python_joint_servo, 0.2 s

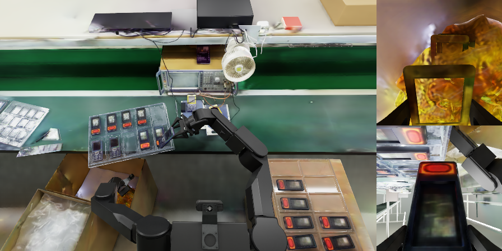R joints -84 2 69 -50 89 -58 -51, 488 163 898, -23 85 -48, -97 -26 0, 53. L joints 44 -49 -93 38 49 -28 -21, 376 532 366, 13 8 -99, -67 -72 -15, 53. Camera -123 48 1860, 56 3 -83, 2 -100 -3
right.servo_j([-1.464, 0.037, 1.210, -0.869, 1.551, -1.017, -0.884])
right.gripper.move(0.053)
left.servo_j([0.763, -0.863, -1.619, 0.666, 0.847, -0.492, -0.359])
left.gripper.move(0.053)

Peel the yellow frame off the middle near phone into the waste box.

right.gripper.move(0.042)
left.servo_j([0.734, -0.799, -1.624, 0.561, 0.842, -0.499, -0.303])
left.gripper.move(0.050)
